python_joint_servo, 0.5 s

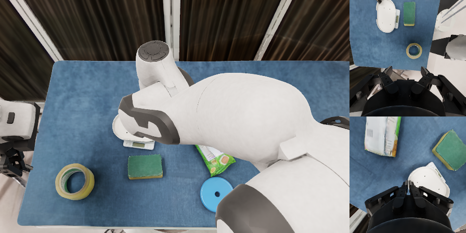R joints 19 30 10 -114 -5 143 122, 529 54 55, -3 3 -100, -70 71 4, 5. L joints 6 -32 8 -156 5 125 50, 347 339 242, 0 1 -100, -100 -9 0, 85. Camera 184 -13 848, 39 1 -92, 3 -100 0
right.servo_j([0.335, 0.528, 0.179, -1.983, -0.081, 2.492, 2.134])
right.gripper.move(0.005)
left.servo_j([0.109, -0.550, 0.139, -2.724, 0.093, 2.178, 0.867])
left.gripper.move(0.085)

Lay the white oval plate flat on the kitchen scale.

right.servo_j([0.354, 0.530, 0.146, -1.972, -0.126, 2.489, 2.151])
right.gripper.move(0.000)
